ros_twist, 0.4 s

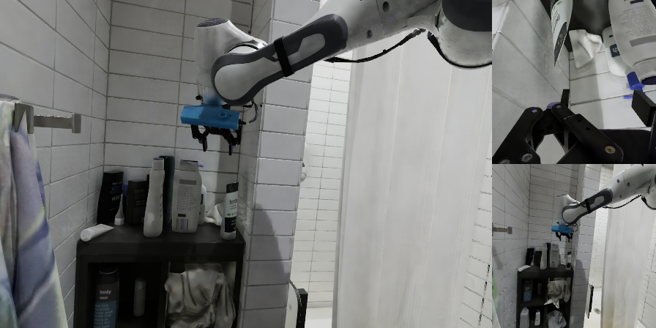R 706 177 262, 48 -35 -80, 63 78 4, 69. Camera -13 529 289, 84 -53 -7, -52 -85 9

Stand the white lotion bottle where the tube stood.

twist: {linear: {x: 0.057, y: 0.070, z: 0.002}, angular: {x: 0.02, y: 0.00, z: 0.27}}
gripper: {position: 0.084}
